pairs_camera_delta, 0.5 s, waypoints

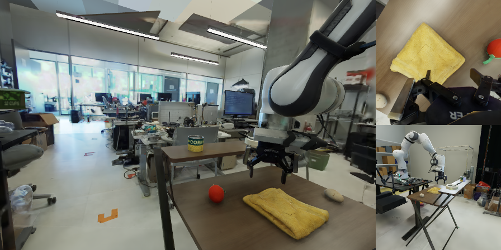R 253 179 489, -5 99 16, -94 -10 32, 89. Camera 329, 6 -99 -16

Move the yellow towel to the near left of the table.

position x=+57 y=-4 z=-8 rotation rx=+0.0 ry=-1.1 rz=+0.4 grip=+1
